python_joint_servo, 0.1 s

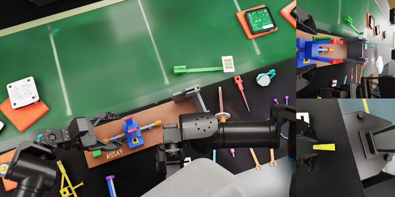R joints -37 -38 78 -110 35 -5 84, 203 -56 21, -26 7 -96, 27 96 -1, 28. L joints -16 44 -35 -98 16 10 -59, 376 49 115, -1 -87 -50, -100 0 2, 68. Camera 153 38 1142, 28 -9 -96, -32 -95 0
right.servo_j([-0.652, -0.661, 1.363, -1.928, 0.618, -0.090, 1.467])
right.gripper.move(0.028)
left.servo_j([-0.273, 0.761, -0.616, -1.714, 0.283, 0.180, -1.023])
left.gripper.move(0.068)

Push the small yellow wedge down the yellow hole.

right.servo_j([-0.647, -0.658, 1.369, -1.919, 0.625, -0.092, 1.459])
